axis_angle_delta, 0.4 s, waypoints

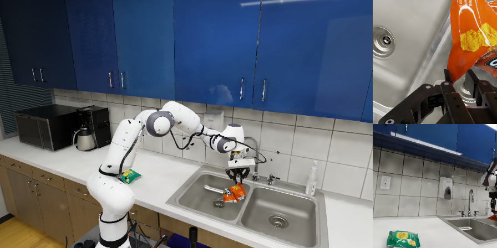R 572 -382 145, 8 -11 -99, -44 89 -13, 25. Camera -575 -641 837, 85 44 -29, 46 -89 0

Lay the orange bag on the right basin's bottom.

position: 2.5 -16.1 -2.5; rotation: 0.09 -0.25 -0.96 12.3; gripper: 2.5
